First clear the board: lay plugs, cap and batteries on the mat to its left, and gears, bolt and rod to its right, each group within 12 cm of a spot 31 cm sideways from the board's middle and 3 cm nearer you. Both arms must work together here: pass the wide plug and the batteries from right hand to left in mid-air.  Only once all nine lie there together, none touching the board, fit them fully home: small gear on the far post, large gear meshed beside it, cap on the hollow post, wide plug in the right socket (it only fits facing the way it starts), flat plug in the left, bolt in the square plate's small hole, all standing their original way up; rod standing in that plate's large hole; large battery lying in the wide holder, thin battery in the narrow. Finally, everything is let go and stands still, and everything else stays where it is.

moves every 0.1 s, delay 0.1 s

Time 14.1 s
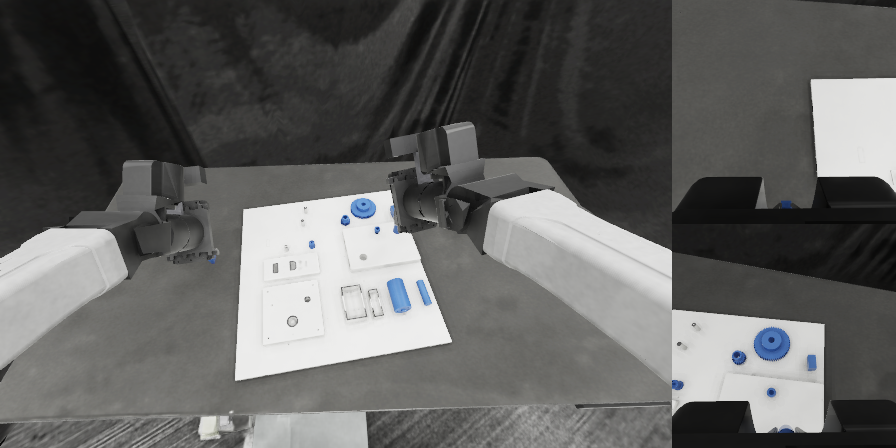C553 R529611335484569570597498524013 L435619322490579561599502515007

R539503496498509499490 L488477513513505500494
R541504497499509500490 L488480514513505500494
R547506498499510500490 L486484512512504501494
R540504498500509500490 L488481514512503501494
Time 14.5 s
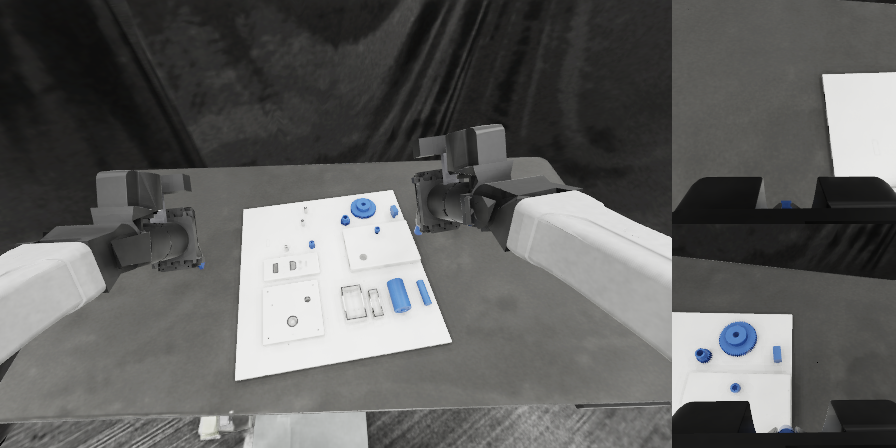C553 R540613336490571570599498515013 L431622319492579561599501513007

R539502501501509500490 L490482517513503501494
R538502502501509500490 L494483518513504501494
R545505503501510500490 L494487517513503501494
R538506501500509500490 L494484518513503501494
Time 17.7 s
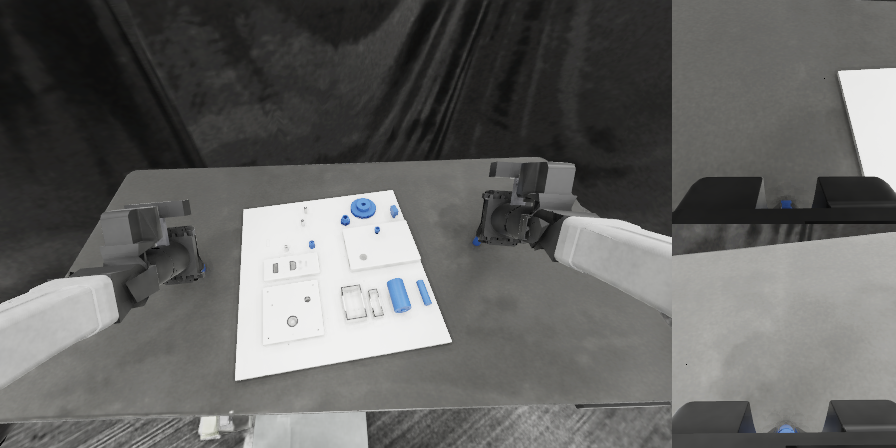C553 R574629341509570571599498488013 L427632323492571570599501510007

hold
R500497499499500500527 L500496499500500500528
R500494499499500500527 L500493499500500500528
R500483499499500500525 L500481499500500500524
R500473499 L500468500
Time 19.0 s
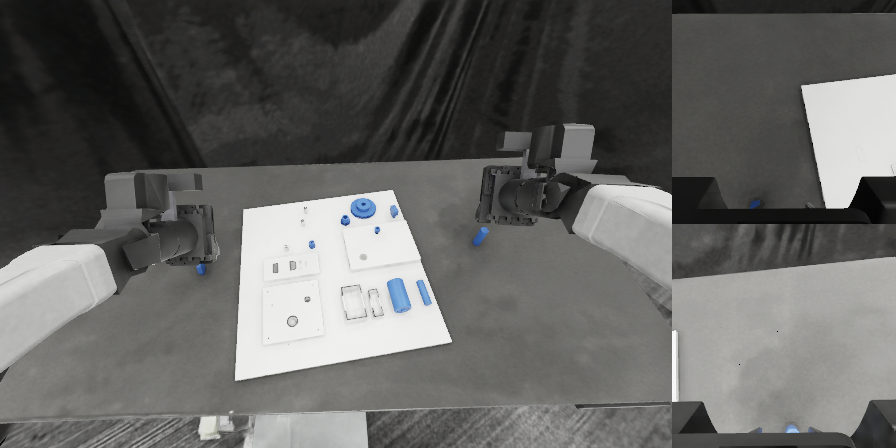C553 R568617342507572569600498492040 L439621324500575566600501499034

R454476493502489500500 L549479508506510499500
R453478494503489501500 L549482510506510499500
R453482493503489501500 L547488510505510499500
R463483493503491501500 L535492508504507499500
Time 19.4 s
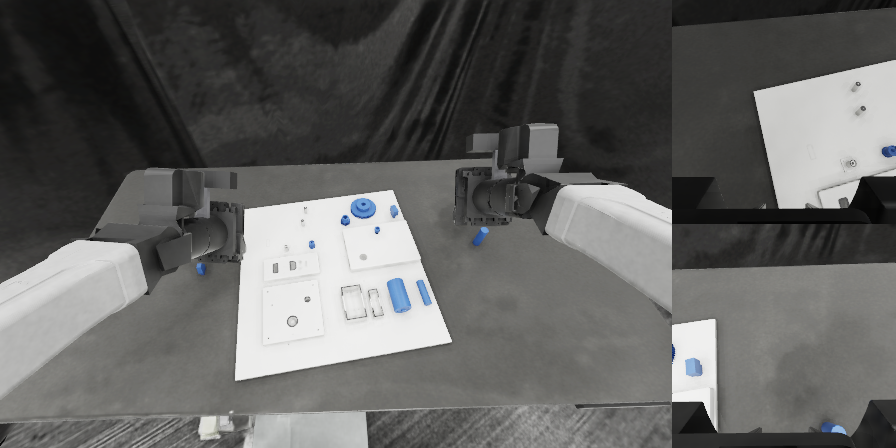C553 R555617341500573569600498503040 L454620325508574566599501487034

R462485494503491501500 L536495508504507499500
R460484497504490501500 L539493510505508499500
R454486498505489501500 L546491513506509499500
R461485499505491501500 L539488513506508498500
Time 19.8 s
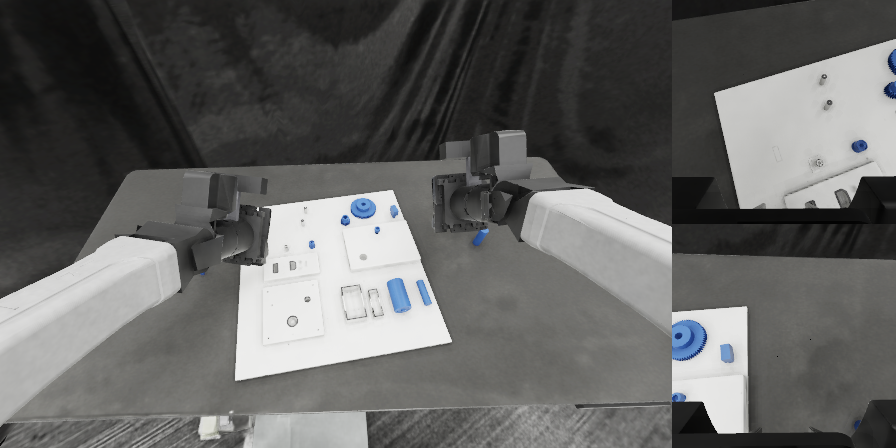C553 R546619339495574568599498510040 L463624325513576564598501480034

R460488499505490501500 L536489513507507498500
R460490501505490501500 L532490513507506498500
R458494501505490501500 L533491514507506498500
R464494501504491501500 L529489513507506498500
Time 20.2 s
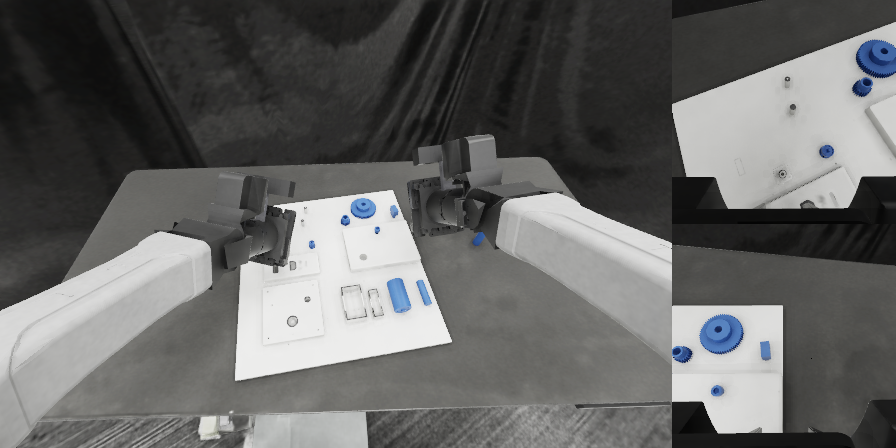C553 R536619338489572568598498518040 L472626326517577562596500473034

R469498501503492501500 L525487512507505498500
R474502501502493501500 L520486512508504498500
R475504501502494501500 L518486513508503497500
R474504500501493501500 L519487512508503497500
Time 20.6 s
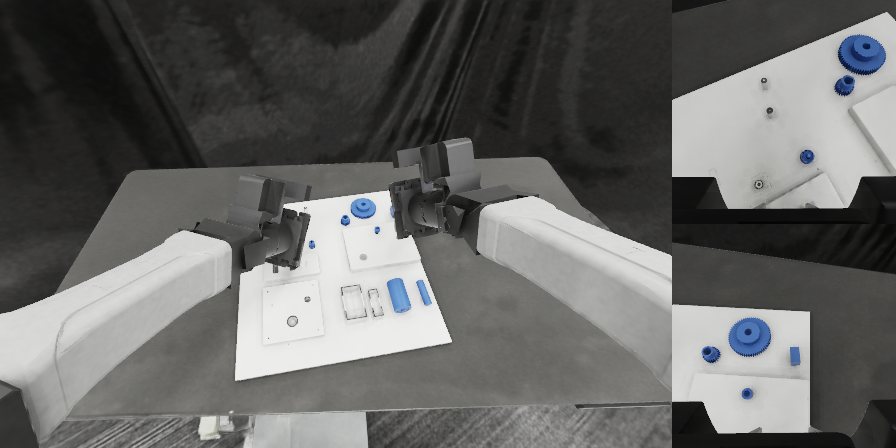C553 R529620338485571569597498523040 L476628327519577561595500469034

R476503499501494501500 L518487511507503497500
R482500500502495501500 L516484511508502497500
R484499501502495501500 L513482512508502497500
R484500501502495501500 L512481512508501497500
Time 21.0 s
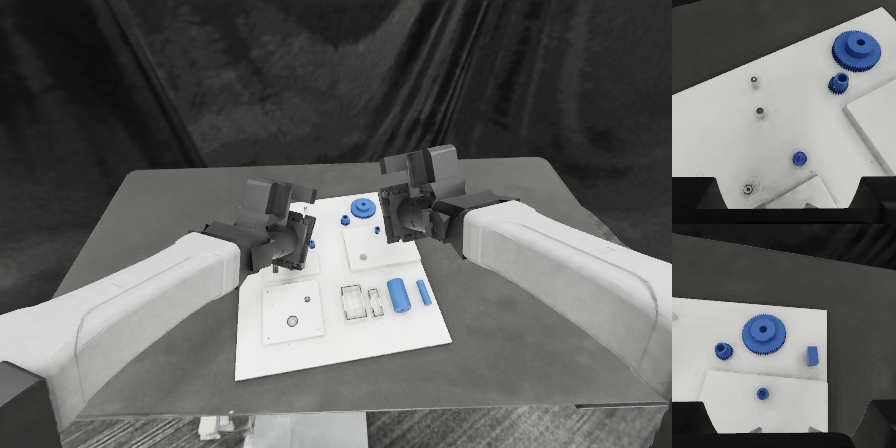C553 R525622337483571568597498526040 L478630327520577561595500468034

R483501501502495501500 L511481511508501498500
R481502500501495501500 L511481511507501498500
R482502499501495501500 L510482510507501498500
R485500499501495501500 L509483509507501498500
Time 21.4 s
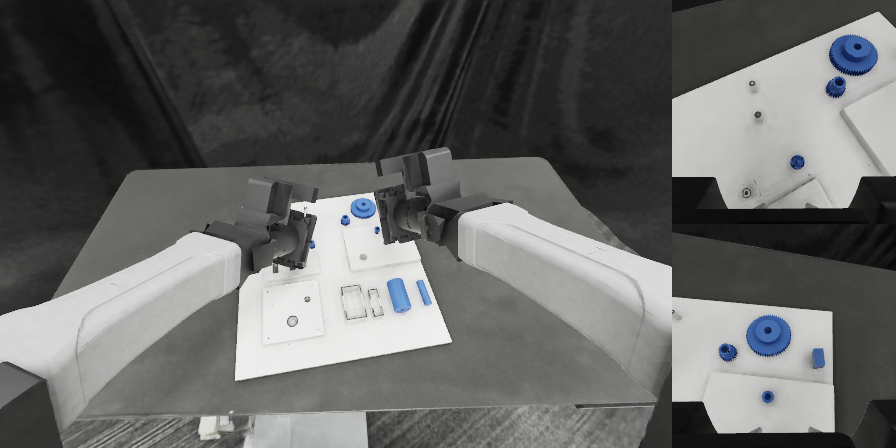C553 R523623337482571568596498527040 L480628328522574563594500467034

R487498500501496501500 L505488506505500498500
R489497500501496501500 L501491503
R489497500501496501500 L499493501
R489497500501496501500 L499494500
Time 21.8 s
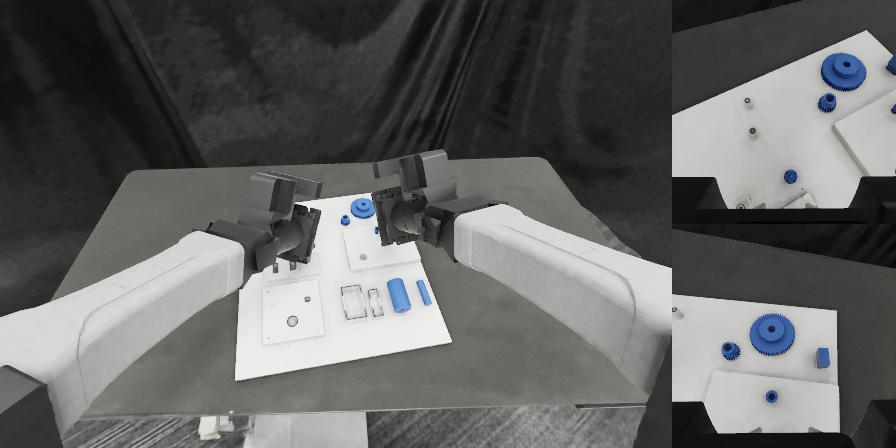C553 R523624337482571568596498528040 L481627330523572565594500467034

R489496500501496501500 L498495499
R490496500501497501500 L498495499
R493497501 L498495499
R495497501 L498495499
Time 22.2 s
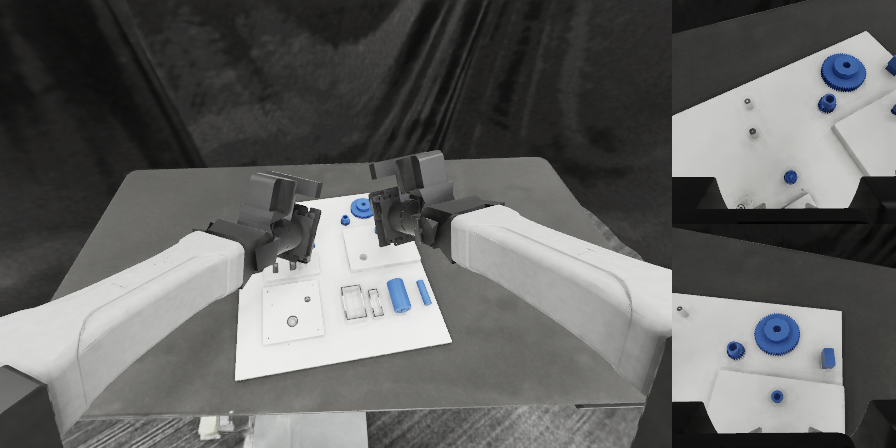C553 R521623337481571568596498529040 L481627330523572565594500467034

R498497502 L499496499
R498497502 L499497499
R498497502 L498499499
R499497502 L498502499
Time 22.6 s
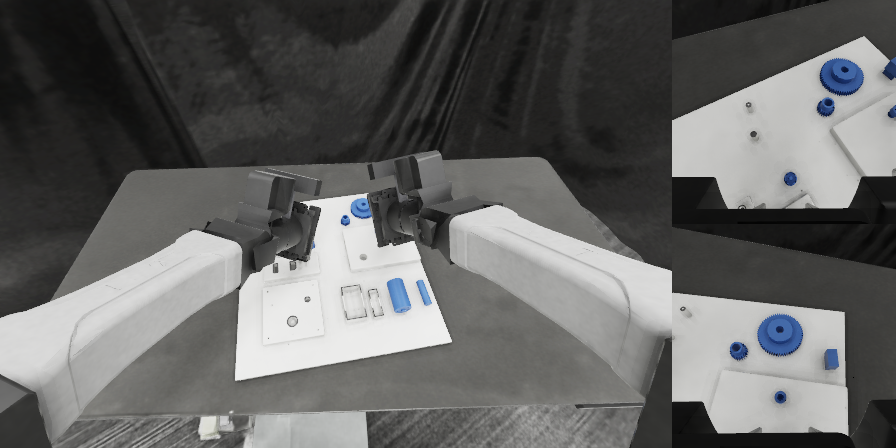C553 R521623337481571568596498529040 L481625330523571566594500467034

R499497502 L498503499
R500497502 L499503498
R500497502 L499503498
R500498501 L499503498
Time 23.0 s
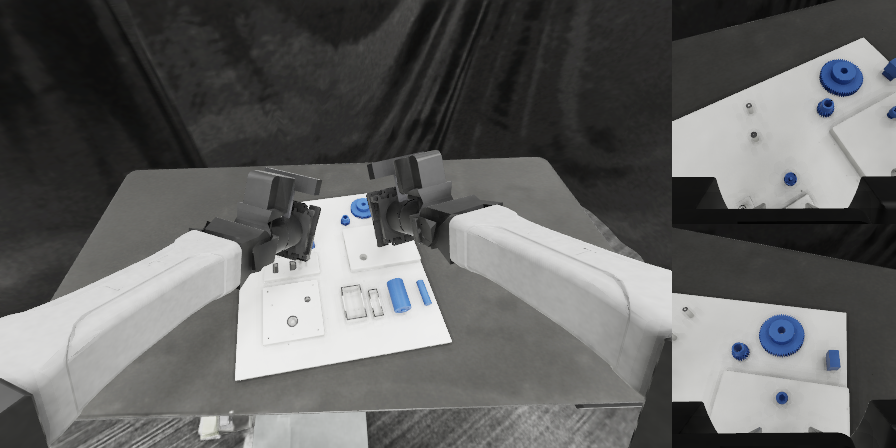C553 R520623337480571568595498530040 L481625330523571566594500467034

L499503499
L499503498
L499503498
R500501502500500500493 L501504500
R498503503500500500493 L503505502
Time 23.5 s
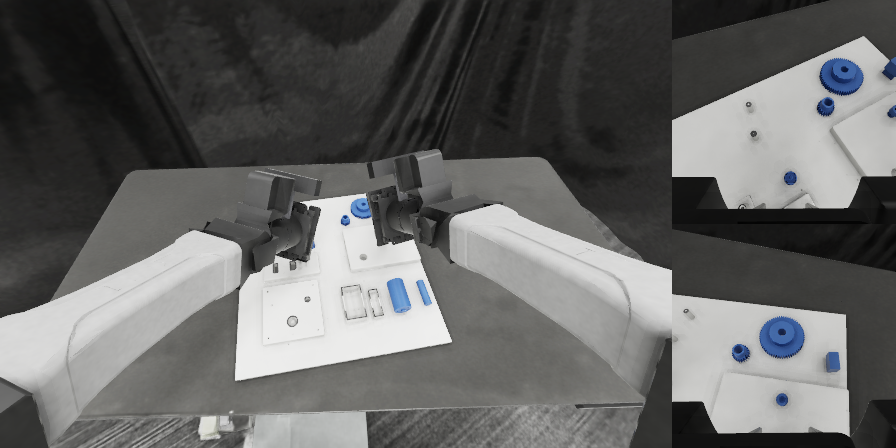C553 R520623338480570568595498530032 L481625330523572566594500467034

R497507507 L505509506
R495512510 L507513510
R496510508 L508513510
R495509507 L509516512500501500500
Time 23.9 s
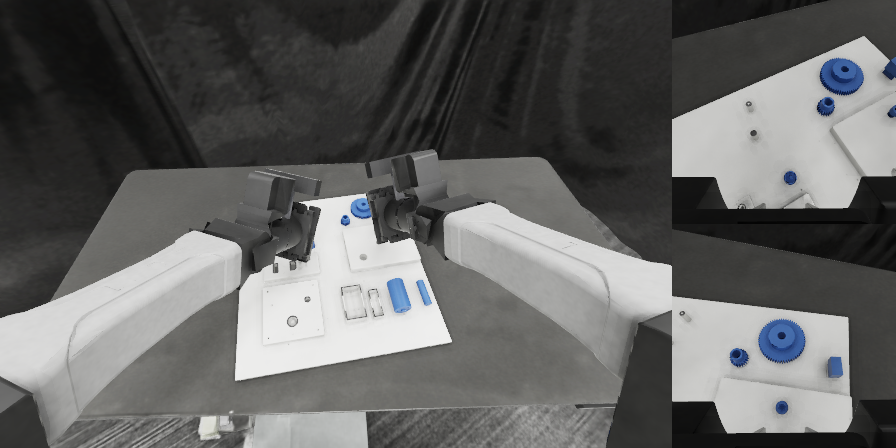C553 R519626340480571568595498530034 L481625330523572566594500467034

R495507506 L510518514
R495505508 L511518515
R495506508 L511517515
R497505505 L511514512
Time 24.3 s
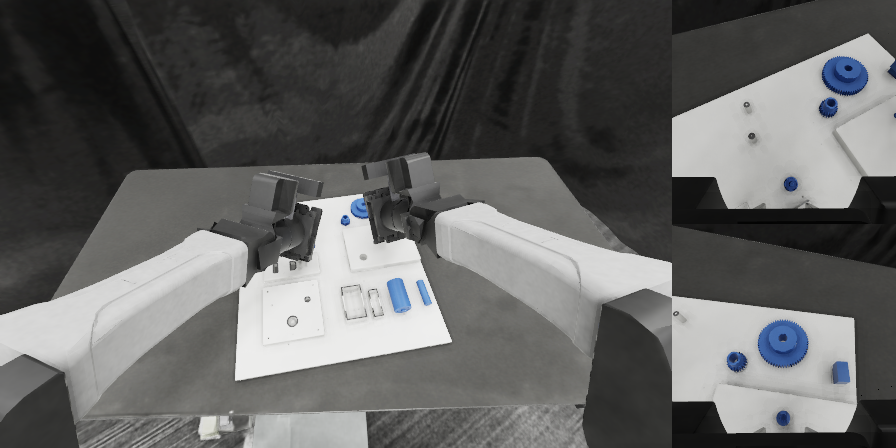C553 R518628342480571568595498530033 L482629332523572566594500467034

R497505504 L511513512
R497505504 L511514512
R496506506 L511515513
R497505505 L509515511
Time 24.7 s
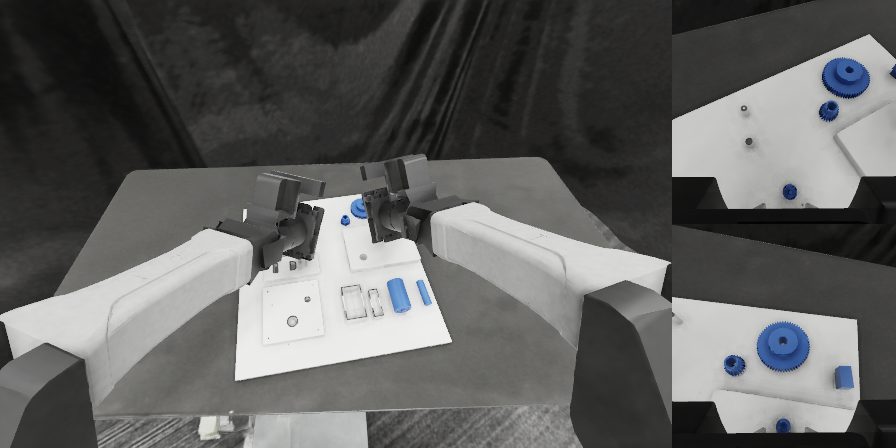C553 R518630343480571568595498530033 L483630333523571566594500467034

R498503502 L508514509
L508511508
L508510508
L508510508
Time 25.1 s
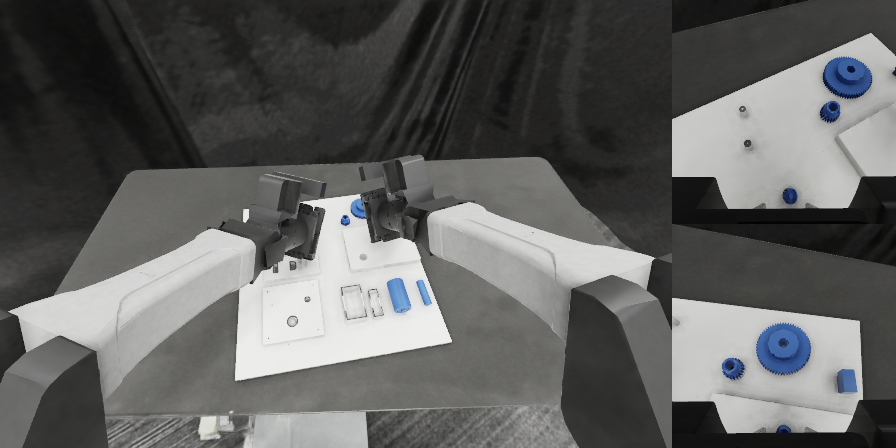C553 R518631344480571568595498530033 L483630334523572566594500467034

L508511508
L506510505
L504507502
L501502501
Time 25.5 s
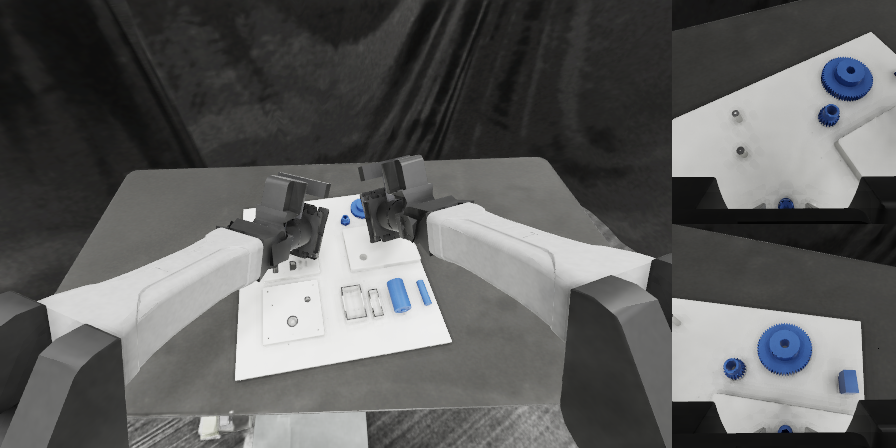C553 R517631344479571568595498531033 L485633335524572565594500466034

L500499502
L500498502
hold
hold
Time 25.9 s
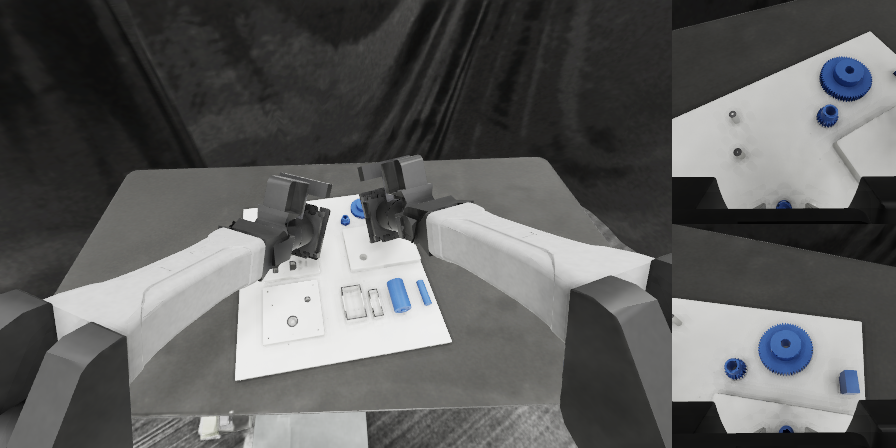C553 R517631344479571568595498531033 L485633336524571566594500466034

hold
L499501499
L499501499
L499501499
L499501499
R500500500500500500467 L499501499500500500465
R500500500501500500467 L499501499500500500465
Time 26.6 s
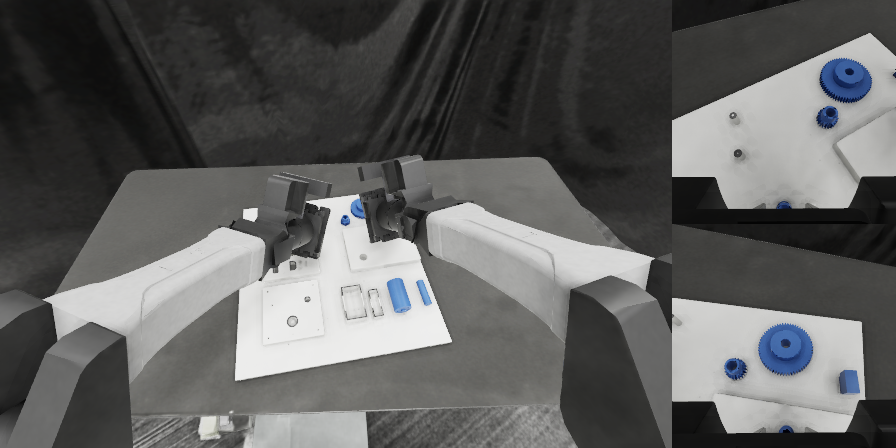C553 R517631344479571568595498531014 L485633336524571566594500466015

R500500500500500500481 L499501499500500500480
R500500500500500500491 L499502499499500500490
R500501500500500500491 L499502499499500500490
R500500500500500500491 L499501499499500500490
L499502499
L499502499
L499501499
L499501499
L499501499
hold
hold
L500501498
L500501499
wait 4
L500498499
R500499500 L499496499
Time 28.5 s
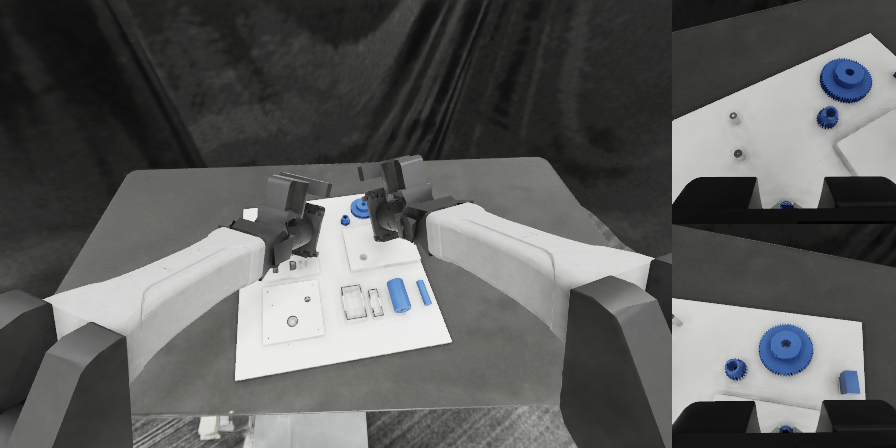C553 R517630344479570568595498531010 L485633336524572566594500466010

R500496500 L499486499
R500494500 L500476500
R500490500 L497462500
R500486501 L494450501503499499490
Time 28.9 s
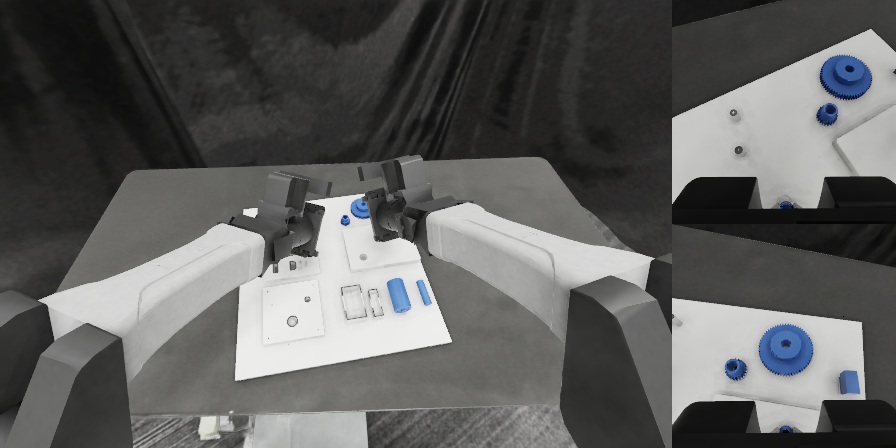C553 R517630344479571568595498531010 L485630335523574563594500466010

R500486500 L493454499503499499490
R500482500 L484449496504497499490
R500477501 L474444496505494498490
R500477500 L474446498506494498490
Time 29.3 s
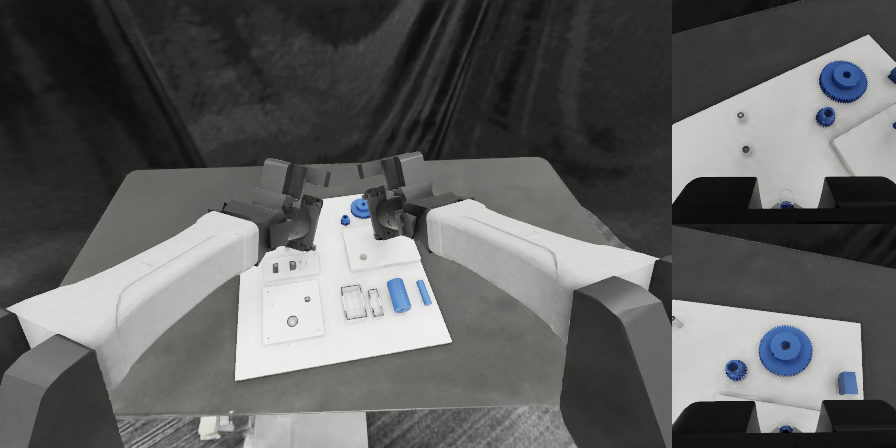C553 R517629344480571567595498531010 L482625334521576562595500468010

R501471500 L468452497506493498490
R501466500 L464460494506492499490
R502461499 L460468491505491499490
R508462495501502500491 L454477487504490499490
